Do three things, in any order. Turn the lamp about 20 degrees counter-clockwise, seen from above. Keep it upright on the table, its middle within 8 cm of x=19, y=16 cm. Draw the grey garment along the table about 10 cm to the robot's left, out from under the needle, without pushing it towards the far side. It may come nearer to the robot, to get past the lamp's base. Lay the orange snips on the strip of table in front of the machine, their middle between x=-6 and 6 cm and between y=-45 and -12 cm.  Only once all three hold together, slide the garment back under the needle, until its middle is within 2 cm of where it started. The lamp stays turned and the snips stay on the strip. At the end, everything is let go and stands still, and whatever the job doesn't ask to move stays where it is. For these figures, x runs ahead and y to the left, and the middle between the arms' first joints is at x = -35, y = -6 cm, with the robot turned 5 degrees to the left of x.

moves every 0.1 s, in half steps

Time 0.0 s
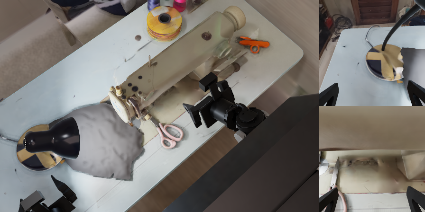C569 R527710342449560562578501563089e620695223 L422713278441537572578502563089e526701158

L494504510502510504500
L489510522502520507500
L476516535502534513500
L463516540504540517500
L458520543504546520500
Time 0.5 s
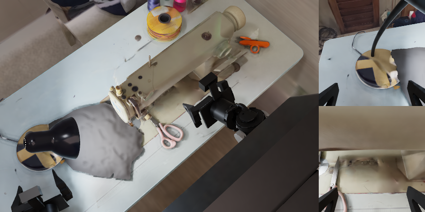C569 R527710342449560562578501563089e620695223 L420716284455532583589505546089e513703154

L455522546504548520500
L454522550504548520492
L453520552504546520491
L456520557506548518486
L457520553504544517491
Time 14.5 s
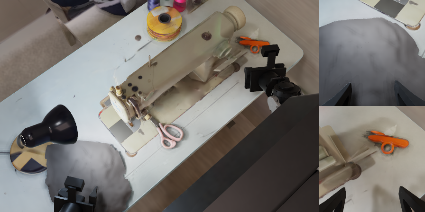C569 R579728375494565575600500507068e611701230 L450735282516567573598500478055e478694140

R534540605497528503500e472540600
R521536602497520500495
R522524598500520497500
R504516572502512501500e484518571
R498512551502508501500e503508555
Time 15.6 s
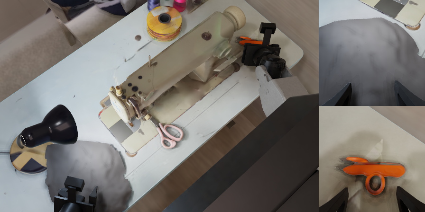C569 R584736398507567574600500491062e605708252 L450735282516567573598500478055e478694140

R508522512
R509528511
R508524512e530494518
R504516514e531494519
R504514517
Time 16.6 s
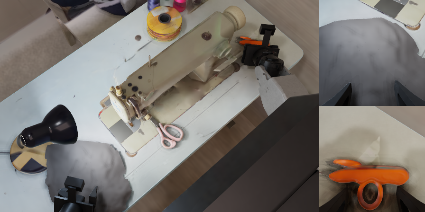C569 R585743402507567574599501490055e610707257 L450735282516567573598500478055e478694140

R497500503500496500460
R503502500498498499460
R501504498498500499471
R501504498498500499471
R500502500500500500471
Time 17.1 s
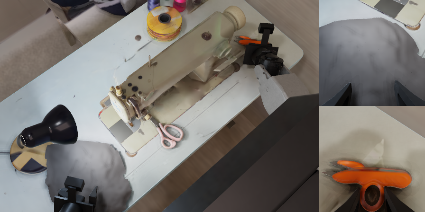C569 R585743403506567574600501491031e611707258 L450735282516567573598500478055e478694140

R500482494
R499464486
R500448484
R495446485
R493468489e518494497
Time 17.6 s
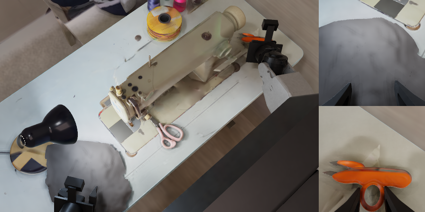C569 R585735400507566574599501490031e612707256 L450735282516567573598500478055e478694140

R497488495e519494503
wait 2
R499496502
R497496500
R497496500
R499498502
hold
R501498480500496500490
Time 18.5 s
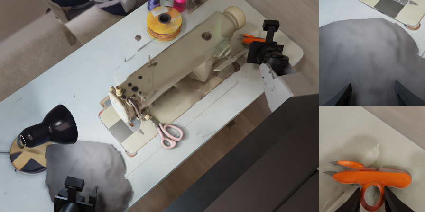C569 R585734399506567574600501491031e615705254 L450735282516567573598500478055e478694140

R504496459500492500490
R508496426498486499490
R512498405498482499490e592448423
R512496387500478500490e608430411
R514494375500474500490e611414401
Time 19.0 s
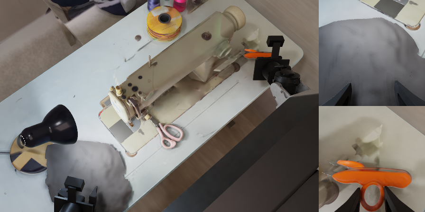C569 R587733383497567574600501503031e628698242 L450735282516567573598500478055e478694140

R497492366501468498490e604408400
R474496354501460498490e596402400
R429506371498452499490e578420433
R398514392498448499490e561444468
R399524424500460500490e534472497
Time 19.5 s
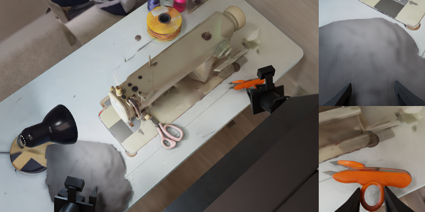C569 R576735359477568569595501531031e643684229 L450735282516567573598500478055e478694140

R425526462503476500490
R456524484503488500490
R477530483
R492526491e482508484
R498520496e477510483
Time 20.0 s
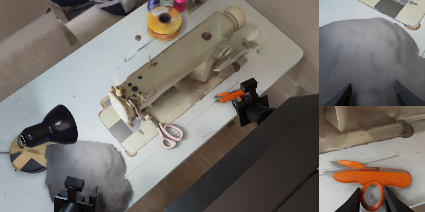C569 R564742352469568566591500542031e644684230 L450735282516567573598500478055e478694140

R497514500
R500510503
R500508503
R502508501
R503506500500500500527
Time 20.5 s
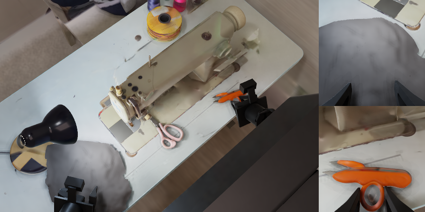C569 R564743352469567567591501542031e642685228 L450735282516567573598500478055e478694140

R504506501500500500527e489504491
R503506500500500500524e489504491
R503502500500502500506
hold
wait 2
R501480496
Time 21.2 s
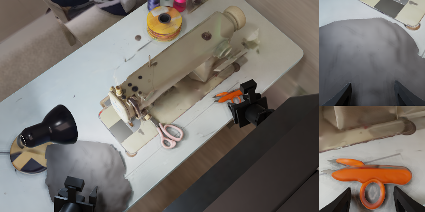C569 R564744352469567567591501542055e641685227 L450735282516567573598500478055e478694140

R503460490
R512440476
R518434460
R521450454e501466443
R517460462e491474445
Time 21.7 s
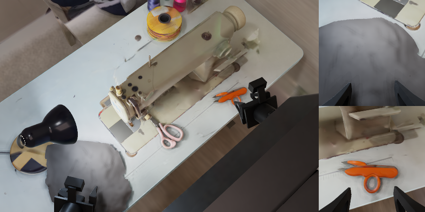C569 R567730347468566568591501542055e643680220 L450735282516567573598500478055e478694140

R510480477
R503494490
hold
hold
hold
L500520500
